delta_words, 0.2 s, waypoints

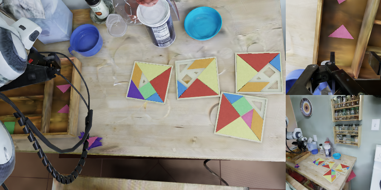R -485 769 340, -1 100 1, -99 -1 -15, 60. Camera 856, -22 93 30, 97 23 0

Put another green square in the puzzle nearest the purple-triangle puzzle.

R left 41 down 4 away 7 tipnear 1 cw 3 tipright 1
